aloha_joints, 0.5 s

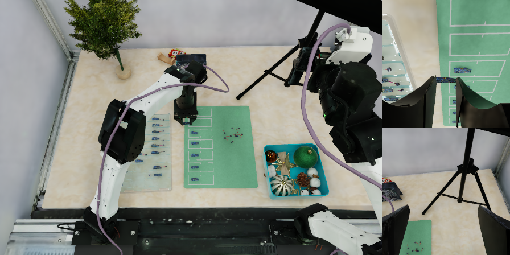R joints 21 56 78 -28 24 4, 315 -265 424, 99 -7 -11, -8 -100 -4, 86. L joints -33 129 110 -61 -5 -33, 377 56 56, 19 -2 -98, 0 -100 2, 27. Camera -155 16 959, 49 2 -87, 0 -100 -2
[-0.580, 2.257, 1.927, -1.062, -0.095, -0.579, 0.32, 0.358, 0.981, 1.363, -0.481, 0.423, 0.075, 1.00]

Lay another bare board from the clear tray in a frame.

[-0.607, 2.486, 2.315, -1.232, -0.117, -0.599, 0.23, 0.358, 0.981, 1.363, -0.481, 0.423, 0.075, 1.00]
